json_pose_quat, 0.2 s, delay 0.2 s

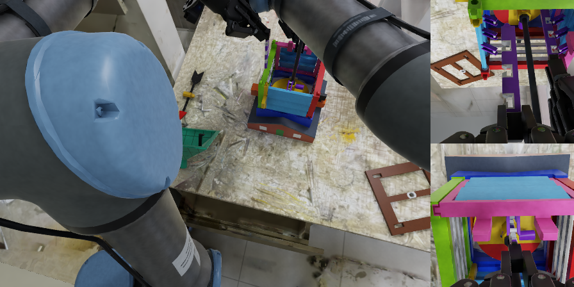R 656 -13 264, -13 1 -99, -8 -100 0, 11. L 593 81 368, -6 -70 -71, 100 -9 0, 14. Camera 91 7 885, 36 21 -91, 23 -96 -13
{"right": {"position": [0.656, -0.013, 0.264], "rotation": [0.002, -0.997, 0.042, 0.067], "gripper": 0.011}, "left": {"position": [0.593, 0.081, 0.368], "rotation": [0.260, 0.683, 0.622, -0.281], "gripper": 0.014}}

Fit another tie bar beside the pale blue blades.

{"right": {"position": [0.660, -0.014, 0.265], "rotation": [0.002, -0.997, 0.042, 0.066], "gripper": 0.000}, "left": {"rotation": [0.260, 0.682, 0.623, -0.282], "gripper": 0.000}}
